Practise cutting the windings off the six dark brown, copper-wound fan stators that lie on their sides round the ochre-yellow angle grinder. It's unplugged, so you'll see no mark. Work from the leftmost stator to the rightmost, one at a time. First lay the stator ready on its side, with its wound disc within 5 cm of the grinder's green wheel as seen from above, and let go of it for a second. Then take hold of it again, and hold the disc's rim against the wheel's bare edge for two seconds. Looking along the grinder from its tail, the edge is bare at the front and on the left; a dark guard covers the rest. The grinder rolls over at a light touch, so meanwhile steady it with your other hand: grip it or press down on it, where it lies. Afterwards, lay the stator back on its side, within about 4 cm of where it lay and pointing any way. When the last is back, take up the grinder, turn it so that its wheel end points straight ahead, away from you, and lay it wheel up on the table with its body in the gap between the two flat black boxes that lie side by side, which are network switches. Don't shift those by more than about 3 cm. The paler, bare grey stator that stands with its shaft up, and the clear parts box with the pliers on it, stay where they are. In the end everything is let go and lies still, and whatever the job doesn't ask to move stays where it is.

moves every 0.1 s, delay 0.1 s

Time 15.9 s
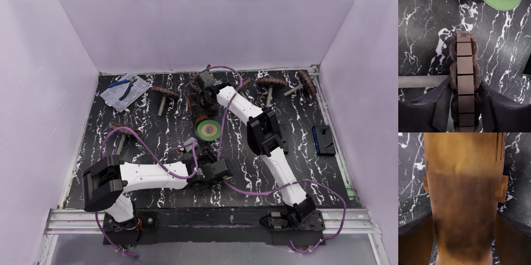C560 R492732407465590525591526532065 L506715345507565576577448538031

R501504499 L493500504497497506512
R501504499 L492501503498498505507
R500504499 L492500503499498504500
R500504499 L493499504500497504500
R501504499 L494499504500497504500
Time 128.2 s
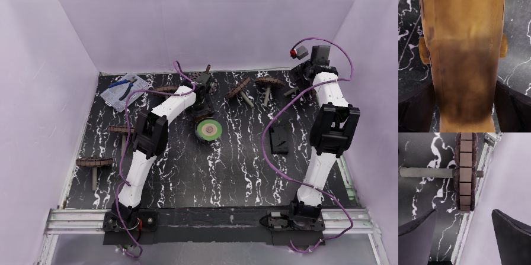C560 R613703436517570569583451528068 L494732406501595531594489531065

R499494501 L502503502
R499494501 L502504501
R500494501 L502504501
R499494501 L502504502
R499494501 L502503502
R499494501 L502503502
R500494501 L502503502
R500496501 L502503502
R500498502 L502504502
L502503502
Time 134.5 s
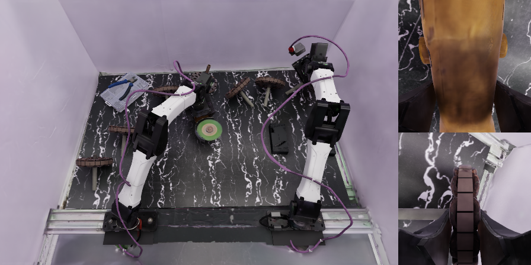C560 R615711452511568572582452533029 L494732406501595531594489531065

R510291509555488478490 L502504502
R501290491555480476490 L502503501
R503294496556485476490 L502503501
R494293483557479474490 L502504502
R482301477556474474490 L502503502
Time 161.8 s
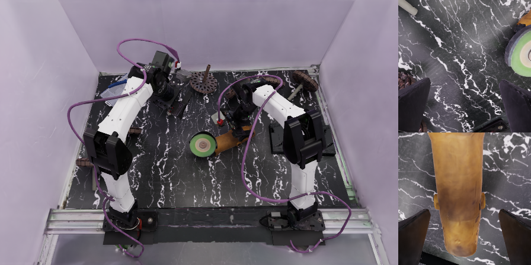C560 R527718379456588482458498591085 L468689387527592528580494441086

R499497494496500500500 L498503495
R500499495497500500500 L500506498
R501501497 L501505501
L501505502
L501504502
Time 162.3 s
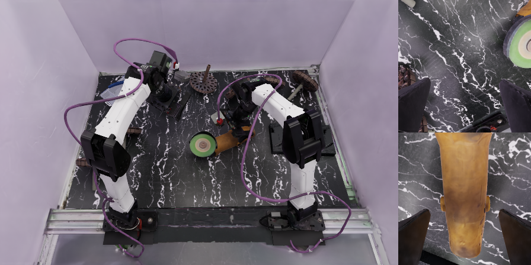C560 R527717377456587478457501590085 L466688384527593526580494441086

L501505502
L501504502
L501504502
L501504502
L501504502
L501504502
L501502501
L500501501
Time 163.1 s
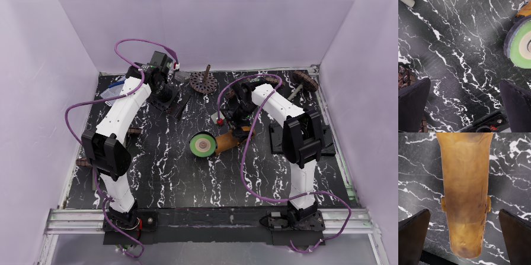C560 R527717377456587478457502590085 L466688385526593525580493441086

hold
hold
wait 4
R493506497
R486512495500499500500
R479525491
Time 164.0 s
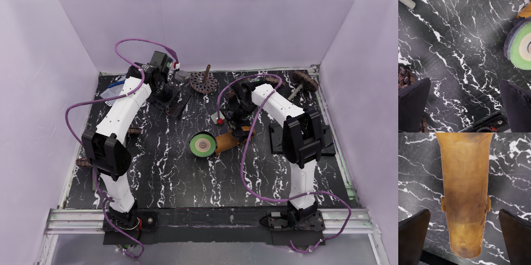C560 R526717377456587478457501590085 L467689385527593526580493441086

R475536487
R478543486
R480542489
R485533495
R489525497
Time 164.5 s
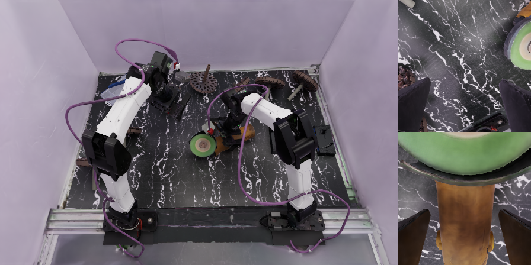C560 R518728373457587476455503589085 L467689385527593525580493441086

R494515499
R497510498
R500508496
R501507495
R502507494
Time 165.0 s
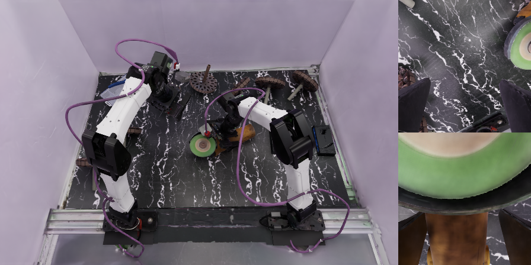C560 R515732374456587479457500590085 L467689385527593525580493441086

R502507493
R502506494
R501504496
hold
hold
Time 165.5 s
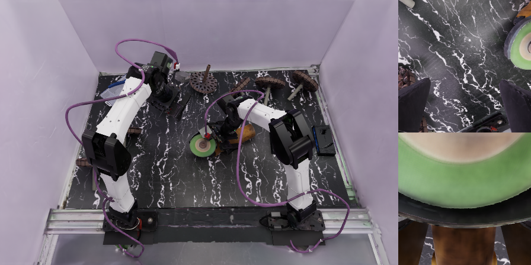C560 R516733372456587477457502590085 L467689385527593525580493441086

hold
hold
hold
R501499500500499499460
R501499500500499500460
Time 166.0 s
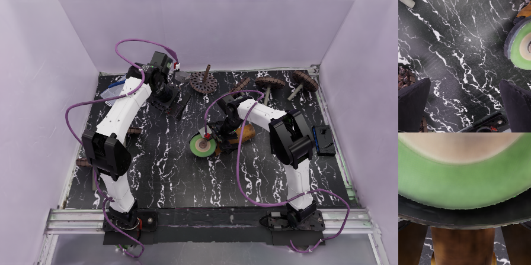C560 R515734372456587477457502590080 L467689385527593525580493441086

R501499500500499500460
R500499502501499500460
R500499502501499500460
R500499502501499500460
R496491504502499503490
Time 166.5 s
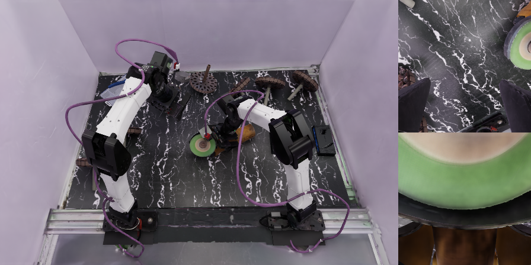C560 R516734372457587477457502590063 L467689385527593525580493441086

R492483507504499505490
R488473508505499508490
R484464510507499511490
R483447509507500512490
R482430508507501514490
R490416511508509514490
R498402517510517515490
R514397524513525516490
R529394530516531517490
R543400535518534517490
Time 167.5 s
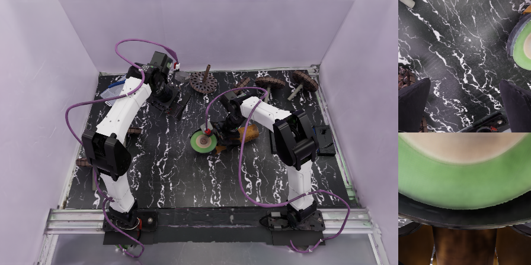C560 R519727373455587480468505595063 L467689385527593525580493441086

R550414533518535515490
R547431530517534513490
R542442530517533512490
R536444532519532512490
R533441536521532512490
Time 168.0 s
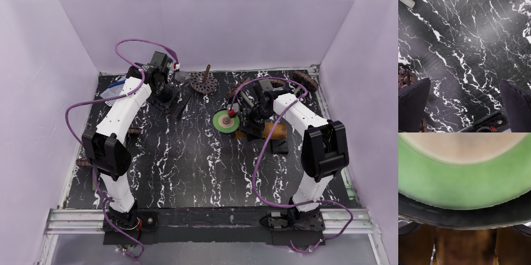C560 R542717378452588504511501599063 L467689385527593525580493441086

R531437540524533512490
R531435542526533512490
R530435541527533511490
R531436540527534510490
R532435540527534509490
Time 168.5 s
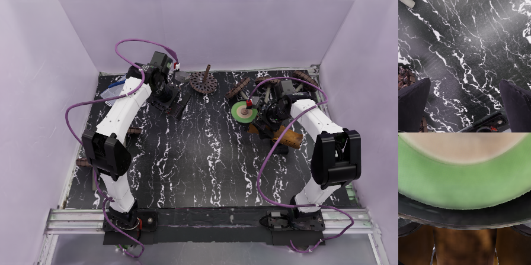C560 R558716380458588523548501587063 L467689385527593525580493441086

R533434542528534508490
R537433544529534507490
R541431546531534506490
R547431546532534505490
R552430547532534504490
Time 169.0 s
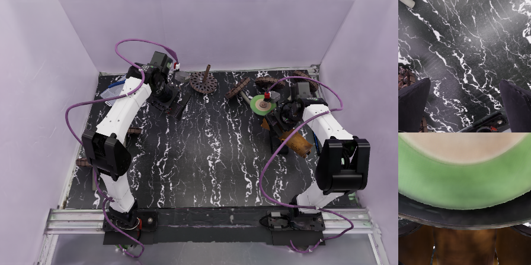C560 R573716382471588537579500561063 L467689385527593525580493441086

R558432548533534502490
R562434550533534500490
R562439551534532498490
R562443552533530497490
R556450553533527496490
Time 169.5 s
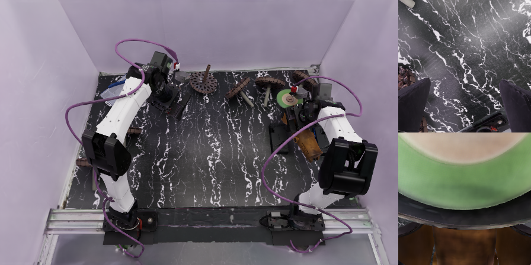C560 R593716383489588547597499525063 L467689385527593525580493441086

R551456554533525496490
R539466554532520495490
R530472552530516495490
R522471551529511495490
R518468551529506494490
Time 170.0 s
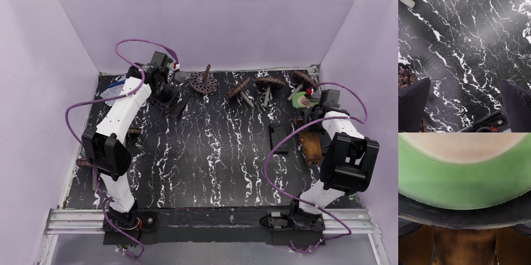C560 R603724384501587549600498501063 L467689385527593525580493441086

R518462553530504493490
R518458553530503492490
R515462546525502493490
R512468537520502495490
R508476528515501496490
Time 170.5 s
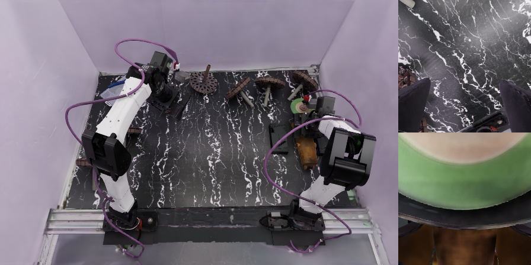C560 R603733383501588547600499498063 L467689385527593525580493441086

R505483520511501497490
R503489513507501498490
R501498504503501499490
R500499503502500500520
R500500502502500500520
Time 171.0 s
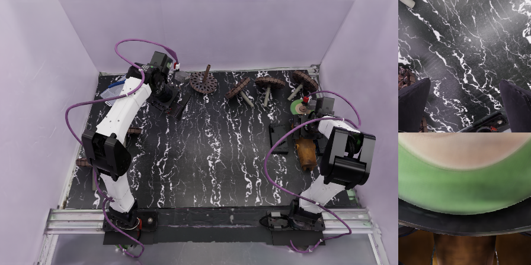C560 R603734382501589546600500498063 L467689385527593525580493441086

R500497501502501500519
R500495499
R500489496
R500484493
R500472487
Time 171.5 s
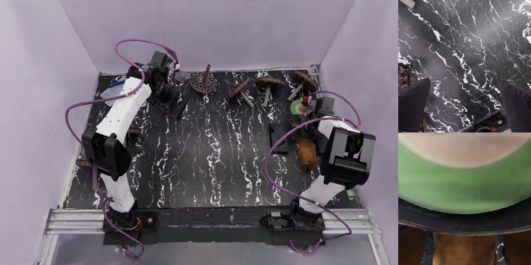C560 R602734382501589546600500498082 L467689385527593525580493441086

R500461483503501499500
R500451480503500499500
R501446477
R503450481502500500505
R503453488502500500505
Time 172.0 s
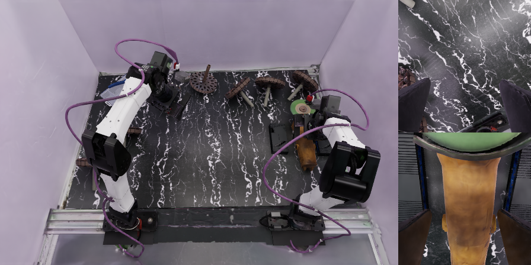C560 R601721375501589546600500498082 L467689385527593525580493441086

R502462493
R502470495
R502478497
R503482500504500499500
R504483503505500499500
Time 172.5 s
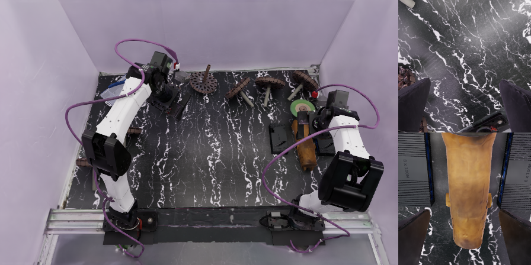C560 R601713371500590543600501498085 L467689385527593525580493441086

R504483506506500499500
R504484506506500499500
R505484507506500498500
R505485507506500498500
R503489506504500499500
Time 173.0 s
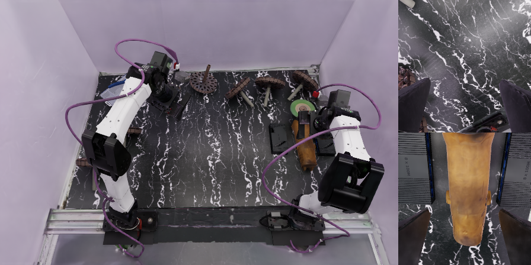C560 R601711371500589545600501498085 L467689385527593525580493441086

R502495504
R500500502
R500502501
R500503500
R500503500
R500503500
R500502500
R500503500
R500502500
R500502500
R500502500
R500502500
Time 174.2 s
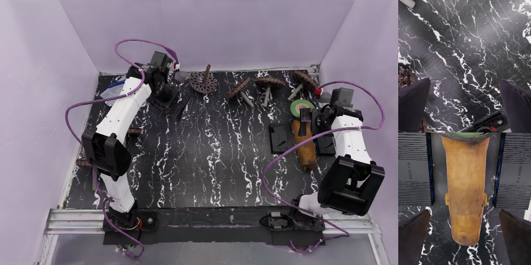C560 R602708372501588548600500498085 L467689385527593525580493441086

hold
hold
hold
hold
hold
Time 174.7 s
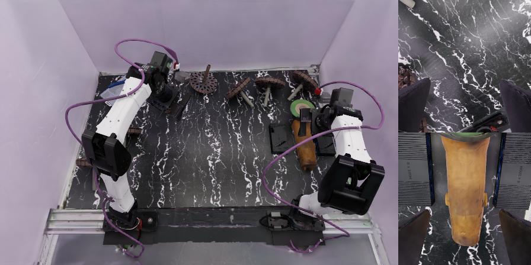C560 R602709372501588547600500498086 L467689385527593525580493441086

hold
hold
hold
hold
hold
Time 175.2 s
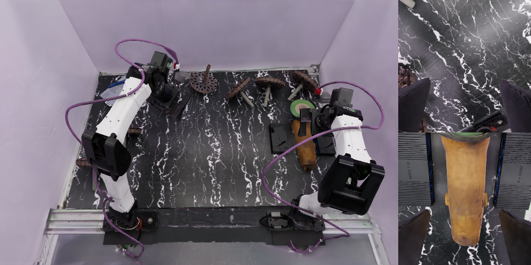C560 R602709372501588547600500498086 L467689385527593525580493441086

hold
hold
hold
hold
hold
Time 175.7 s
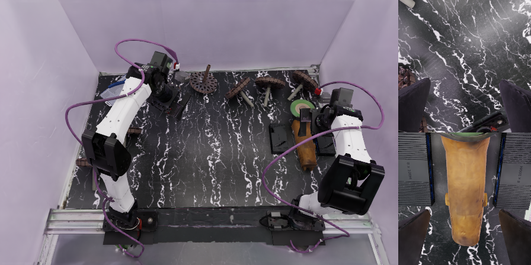C560 R602709372501588547600500498086 L467689385527593525580493441086

done
